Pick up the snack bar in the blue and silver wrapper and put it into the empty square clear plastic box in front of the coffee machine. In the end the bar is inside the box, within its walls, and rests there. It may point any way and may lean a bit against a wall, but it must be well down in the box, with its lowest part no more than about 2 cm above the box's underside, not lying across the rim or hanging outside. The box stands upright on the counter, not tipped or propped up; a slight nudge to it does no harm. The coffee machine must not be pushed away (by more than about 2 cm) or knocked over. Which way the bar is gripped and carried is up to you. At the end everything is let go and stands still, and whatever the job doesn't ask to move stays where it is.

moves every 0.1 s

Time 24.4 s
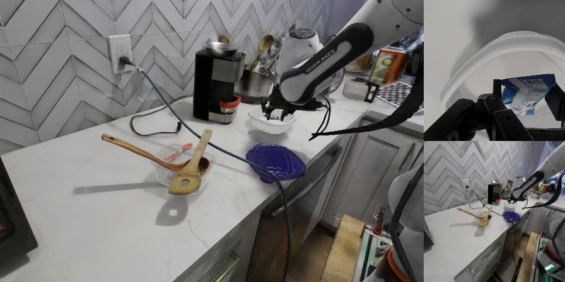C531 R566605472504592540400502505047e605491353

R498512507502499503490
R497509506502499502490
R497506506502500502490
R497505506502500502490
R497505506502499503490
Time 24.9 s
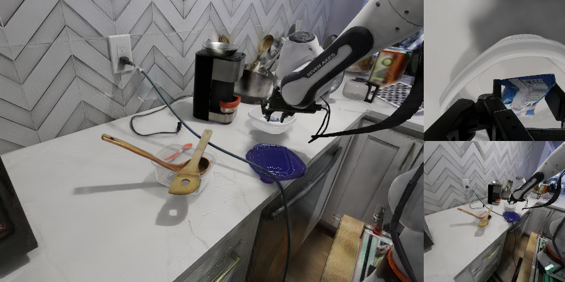C531 R567606472504591541400502505047e605491354

R496505506501499503490
R498505505
R498504503
R499502502
hold
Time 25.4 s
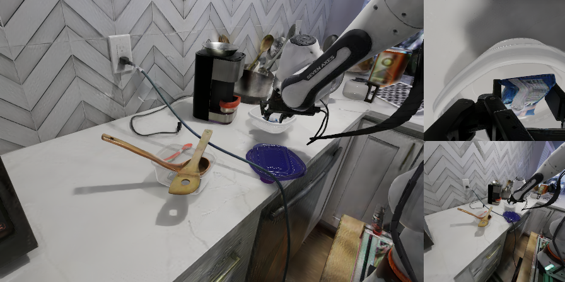C531 R566608474502591541400500505047e605492356

hold
hold
hold
hold
hold
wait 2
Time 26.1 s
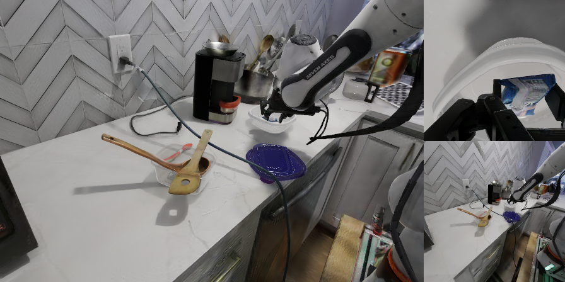C531 R566608474501591541400499504047e605492356

hold
hold
hold
R500500500500500499514
R500500500500500499512
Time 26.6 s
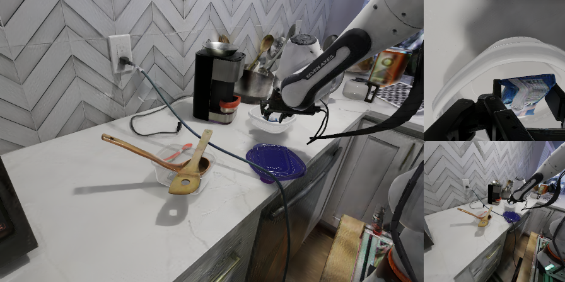C531 R566607474501591541400499504050e605492356

R500500500500500499512
R500500500500500499505
hold
hold
hold
hold
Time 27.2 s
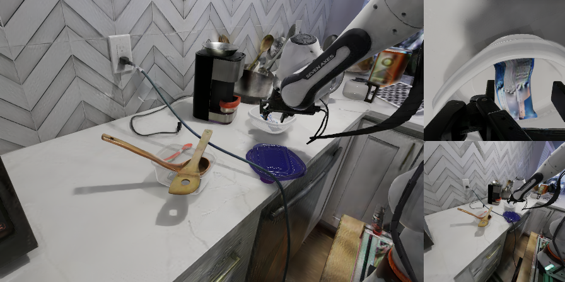C531 R566607474501591542400499504058e605492356

hold
hold
hold
R499483500
R499465500
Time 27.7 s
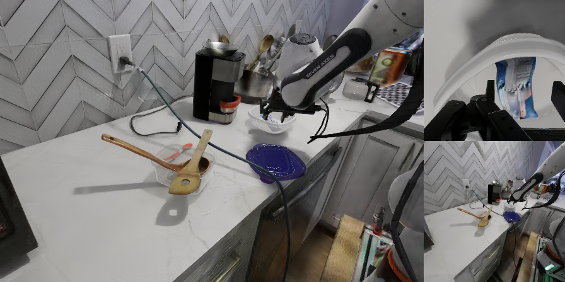C531 R566606475502591541400501504058e605491355

R499449499
R499439495
R499436492500500501529
R500437491500499501529
R500456491499499502526
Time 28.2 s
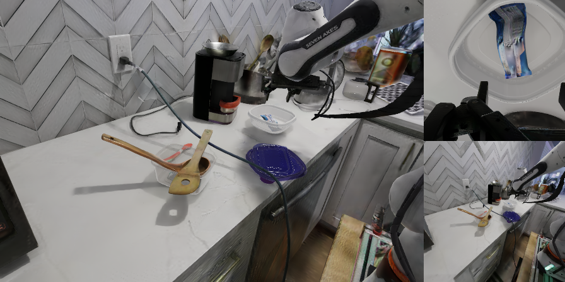C531 R566585476504591542400501506075e605489346

R501475492499498502516
R501491494499498502506
R501500495
R500501495
R500501495
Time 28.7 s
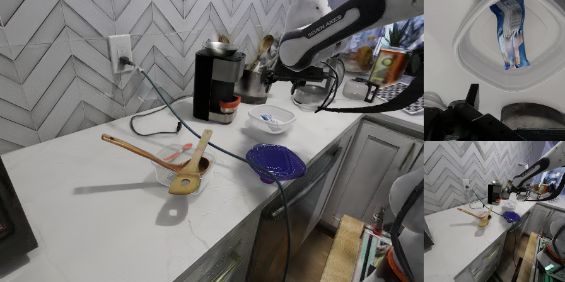C531 R566581475503591542400501505087e605489343

R500501495
R501501496
R501500496
R501499497
R500498498
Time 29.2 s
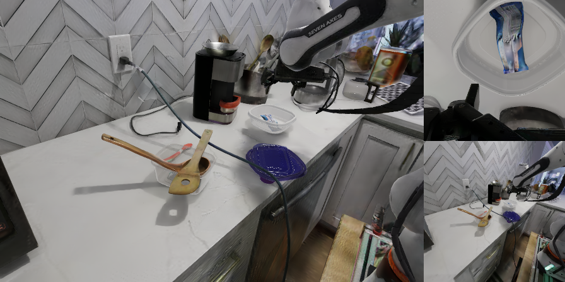C531 R566582474502591541400500504087e606489342

R500498499
hold
hold
hold
R499500502
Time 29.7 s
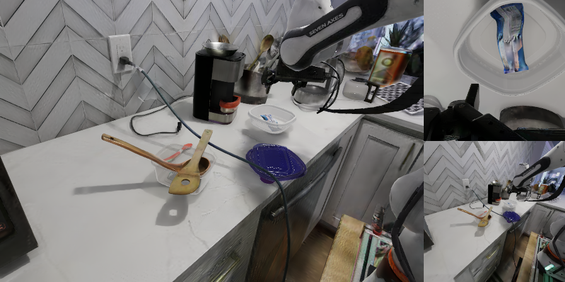C531 R566581473502591541400500504087e606489341

R499500502
R499500502
R499500502
R499500502
hold
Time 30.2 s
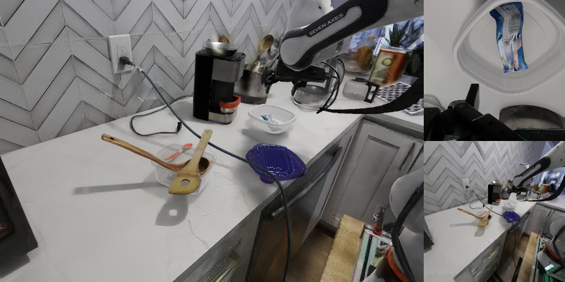C531 R566581473501591542400500504087e606489341

hold
hold
hold
hold
hold
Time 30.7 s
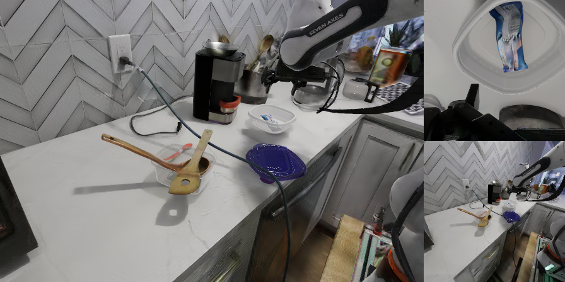C531 R566581473501591542400500504087e606489341

done
